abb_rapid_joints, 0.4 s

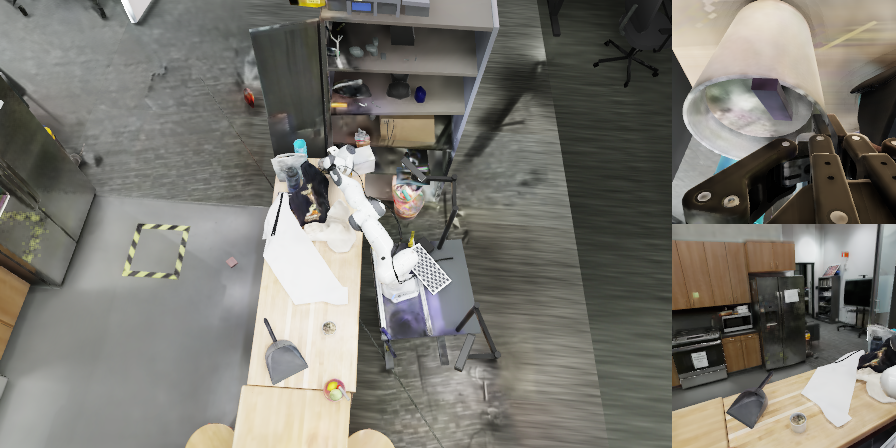R joints -59 66 -30 -51 62 123 -85, 316 -810 123, 46 -20 -86, 26 96 -9, 6. Camera 425 956 2787, -5 -46 -89, -99 11 -1
MoveAbsJ [-59.1,65.6,-29.8,-51.2,61.7,123.3,-85.5], vmax, fine, tool0;
g_MoveTo 5.9;

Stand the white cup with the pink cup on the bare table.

MoveAbsJ [-58.5,61.3,-31.1,-54.0,60.6,121.2,-85.1], vmax, fine, tool0;
g_MoveTo 0.0;
